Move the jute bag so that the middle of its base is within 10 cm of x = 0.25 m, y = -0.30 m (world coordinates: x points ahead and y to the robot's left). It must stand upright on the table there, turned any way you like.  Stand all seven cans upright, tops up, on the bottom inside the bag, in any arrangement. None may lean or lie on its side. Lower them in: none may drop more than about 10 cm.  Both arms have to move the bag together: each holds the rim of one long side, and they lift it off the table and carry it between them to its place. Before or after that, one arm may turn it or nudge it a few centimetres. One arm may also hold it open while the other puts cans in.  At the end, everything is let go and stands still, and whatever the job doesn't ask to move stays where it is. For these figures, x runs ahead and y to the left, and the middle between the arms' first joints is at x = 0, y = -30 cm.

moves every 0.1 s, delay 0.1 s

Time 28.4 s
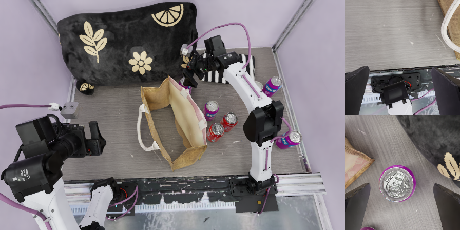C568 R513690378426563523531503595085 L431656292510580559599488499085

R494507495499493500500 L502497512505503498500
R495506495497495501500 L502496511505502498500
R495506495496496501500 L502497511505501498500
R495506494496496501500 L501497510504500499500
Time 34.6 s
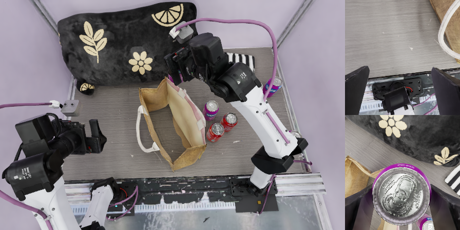C568 R502634352447549569578498562066 L432655295512577563599488495085

R498505500
R499505501
R499505501
R499505501
R494511495498503499490
R490517490496506500490
R482537482495513500490
R477554475493519500490
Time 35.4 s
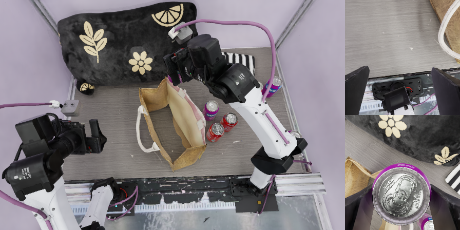C568 R501636351449550570580498560066 L432655295512577563599488495085

R481565475495522499490
R487562481498524500490
R497553492503524501490
R503546498506523501490
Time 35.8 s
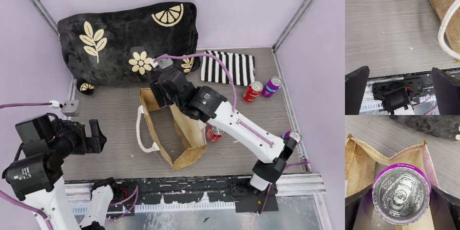C568 R491660341462560570587497550066 L432655295512577563599488495085

R505541502507520500490
R505541502507518500490
R504542502507515499490
R504549503506514497490
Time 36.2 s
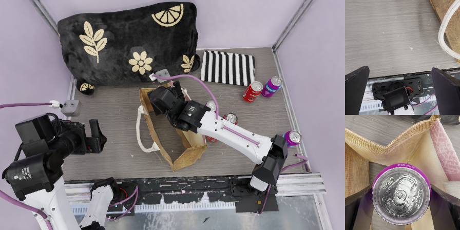C568 R490675340473558577593495537066 L432655295512577563599488495085

R505554505504512495490
R505557506503511494490
R507554507502509494490
R509549507502508495490
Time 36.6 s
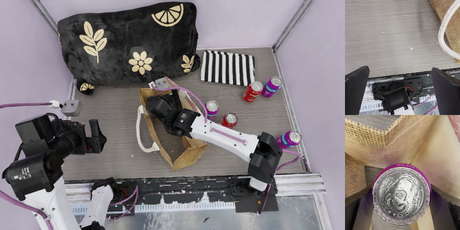C568 R489687342479556580595494529066 L432655295512577563599488495085

R510541508502507495490
R511536509503506496490
R513533509502506495490
R514532508501505495490
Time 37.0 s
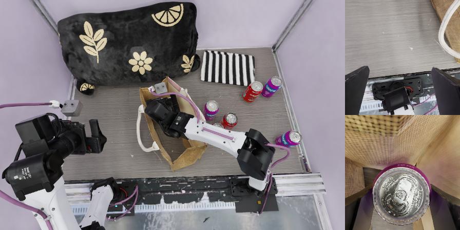C568 R487697343480555581596494528066 L432655295512577563599488495085

R516526506501505494514
R518520505501505494511
R518517502500505493510
R520522497498504491500
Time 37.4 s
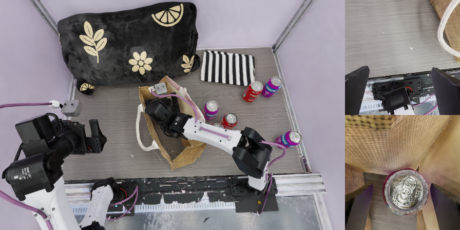C568 R485698346479551583597497526077 L432655295512577563599488495085

R521526494496503489500
R522527493495502489500
R519519492495502489500
R515508492495501490500
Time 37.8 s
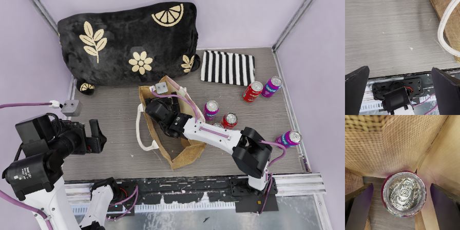C568 R486699347481550584597496524077 L432655295512577563599488495085

R509488494496501492500
R505473495497501494500
R505449492498502497500
R507433489
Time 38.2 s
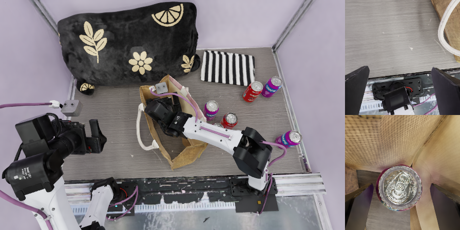C568 R488697346485553583597491523077 L432655295512577563599488495085

R519422482499503502500
R530414475499504504500
R547417469498506506500
R558423467497508507500
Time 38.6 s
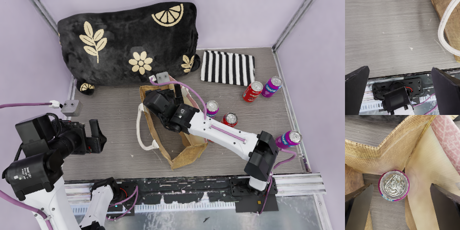C568 R492676344486553584598494521077 L432655295512577563599488495085

R573446467495510507505
R582465468492513506505
R591488472490515505508
R593507472487516503505
